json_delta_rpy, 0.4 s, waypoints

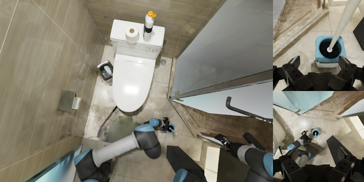R 335 -361 900, 0 0 -100, -69 -72 0, 85. L 338 -222 220, -12 -63 -77, -98 19 0, 85. Camera 496 121 1642, 12 1 -99, 8 -100 0

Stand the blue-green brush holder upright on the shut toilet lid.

{"left": {"position": {"x": -2.0, "y": -11.5, "z": -4.9}, "rotation": {"roll": -0.1, "pitch": -0.1, "yaw": 0.1}, "grip": 0.53}}
